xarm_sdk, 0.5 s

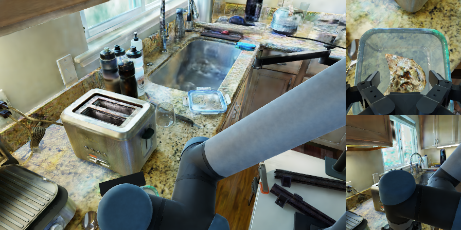R 492 164 63, 28 -32 -91, -72 -70 2, 85. Camera 279 372 628, 34 -70 -63, -90 -44 0
arm.set_servo_cartesian([491.7, 163.9, 63.0, 178.5, -24.7, -45.2])
arm.set_gripper_position(847)

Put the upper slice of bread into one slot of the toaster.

arm.set_servo_cartesian([492.5, 160.0, 49.6, 177.9, -24.6, -46.0])
arm.set_gripper_position(850)
